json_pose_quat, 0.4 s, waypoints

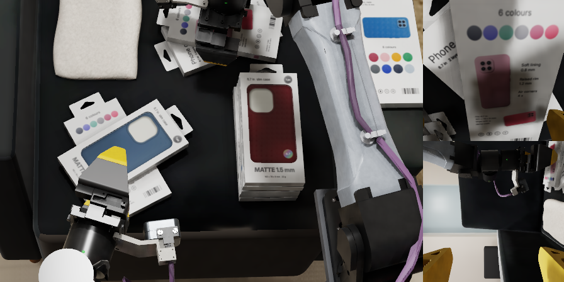R -255 388 220, 37 93 -1, 1 -2 -100, 68. L -83 669 67, 4 5 -100, 27 96 6, 93. Camera -276 10 1229, 13 37 -92, 99 -9 10
{"right": {"position": [-0.255, 0.388, 0.220], "rotation": [0.689, -0.699, 0.129, -0.139], "gripper": 0.068}, "left": {"position": [-0.083, 0.669, 0.067], "rotation": [0.015, 0.135, 0.990, 0.026], "gripper": 0.093}}

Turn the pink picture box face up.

{"right": {"gripper": 0.067}, "left": {"position": [-0.073, 0.681, 0.043], "rotation": [0.005, 0.136, 0.990, 0.039]}}
